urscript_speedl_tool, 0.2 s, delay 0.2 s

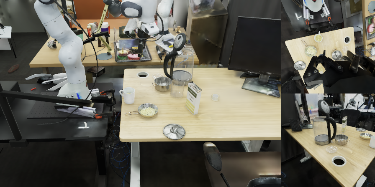R 3 595 1274, -12 97 19, 21 -17 96, 88. Camera 899, 0 57 82, 100 0 0

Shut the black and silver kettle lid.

speedl(in_tool([-0.091, 0.111, -0.020, 0.07, -0.25, -0.32]), a=5)
rq_move(125)
